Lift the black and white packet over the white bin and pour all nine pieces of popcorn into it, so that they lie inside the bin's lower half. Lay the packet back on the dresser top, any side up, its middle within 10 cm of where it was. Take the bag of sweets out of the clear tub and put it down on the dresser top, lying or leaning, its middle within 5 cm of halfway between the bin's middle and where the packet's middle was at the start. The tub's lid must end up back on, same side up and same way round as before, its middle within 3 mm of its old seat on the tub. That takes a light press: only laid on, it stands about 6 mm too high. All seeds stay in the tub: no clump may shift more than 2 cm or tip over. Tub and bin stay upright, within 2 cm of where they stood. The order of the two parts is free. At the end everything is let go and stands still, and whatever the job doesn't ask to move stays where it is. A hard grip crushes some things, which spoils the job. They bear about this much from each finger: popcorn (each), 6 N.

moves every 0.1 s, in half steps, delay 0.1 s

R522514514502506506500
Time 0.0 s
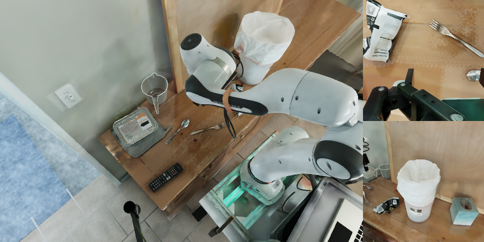C564 R526716382527596504434521428088e595629299

R543528529504512509500
R557536539506514513500
R571540546508516516500
R577540547509516518500
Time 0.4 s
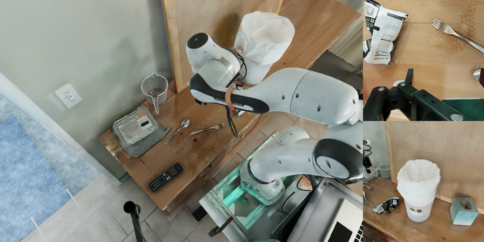C564 R531721387523597502428518433088e596629298

R575536544508514516500
R576536543510514515500
R578536545511514517500
R573534541510512515500
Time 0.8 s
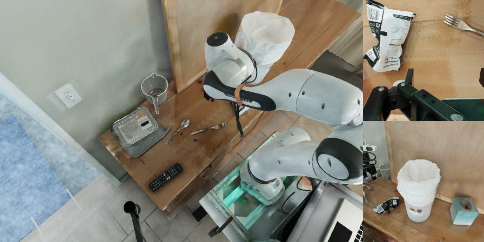C564 R540728394515599503421514441088e598630296

R575536544510514515500
R576538546511514517500
R571536542510512515500
R574538542510512515500
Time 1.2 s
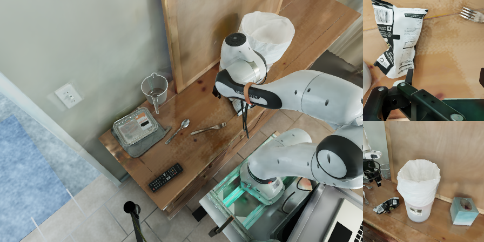C564 R550734401507600506415509449088e599631295

R573536541510512515500
R568534541509512513500
R552524531507508510500
R544522526507506507500
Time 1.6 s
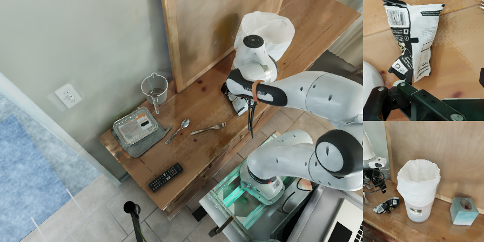C564 R560739406500600509411504456088e600631295

R537520526506506506500
R535522525505504504500
R534520523503504505500
R532518522
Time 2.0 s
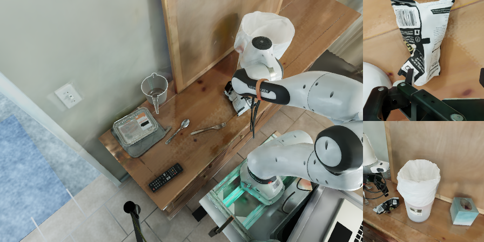C564 R563741409497599511409502459088e600630296

R529516519504502502500
R525514517
R524512515504502502500
R524512515
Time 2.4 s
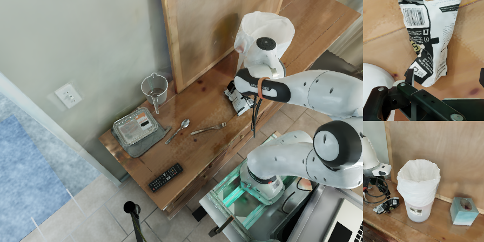C564 R566743411496599512408500461088e599630298

R522510514
R517508511
R513506508
R512504507
